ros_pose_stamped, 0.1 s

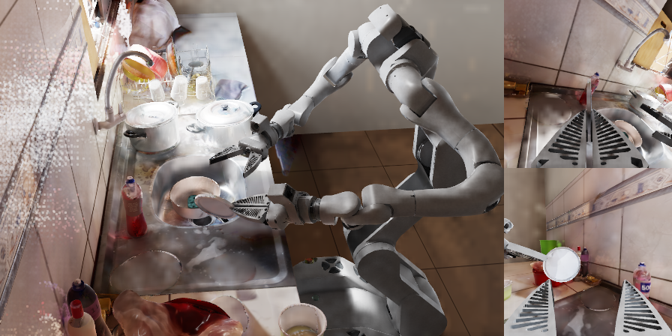R 490 65 212, 64 77 0, 77 -64 0, 117. L 483 297 234, 81 -50 -31, -37 -84 40, 6. Camera 564 1572 1241, -8 -82 -56, -100 10 0
right_pose: {position: {x: 0.4898, y: 0.0652, z: 0.2120}, orientation: {x: -0.641, y: -0.299, z: -0.640, w: 0.299}}
right_gripper: {position: 0.1174}
left_pose: {position: {x: 0.4835, y: 0.2972, z: 0.2344}, orientation: {x: 0.807, y: -0.050, z: 0.518, w: 0.279}}
left_gripper: {position: 0.0065}

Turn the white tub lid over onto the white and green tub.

right_pose: {position: {x: 0.4711, y: 0.0521, z: 0.2012}, orientation: {x: -0.667, y: -0.296, z: -0.624, w: 0.280}}
right_gripper: {position: 0.1182}
left_pose: {position: {x: 0.4482, y: 0.3396, z: 0.2201}, orientation: {x: 0.826, y: -0.117, z: 0.526, w: 0.165}}
left_gripper: {position: 0.0000}
